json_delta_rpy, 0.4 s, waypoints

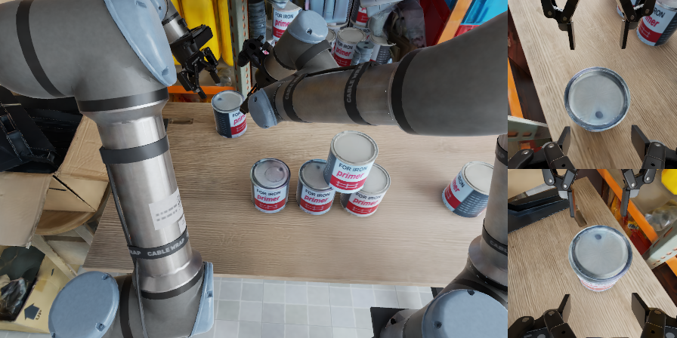R 588 78 136, 21 46 -86, 91 -42 0, 76. L 643 197 137, -21 -45 -87, -90 43 0, 76. Camera -109 4 754, 60 6 -80, 6 -100 -3

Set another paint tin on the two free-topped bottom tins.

{"right": {"position": {"x": 6.1, "y": 2.0, "z": -1.4}, "rotation": {"roll": -0.2, "pitch": 0.4, "yaw": 1.0}, "grip": 0.87}, "left": {"position": {"x": 3.7, "y": 2.5, "z": -1.9}, "rotation": {"roll": -0.2, "pitch": 0.4, "yaw": 1.3}, "grip": 0.87}}
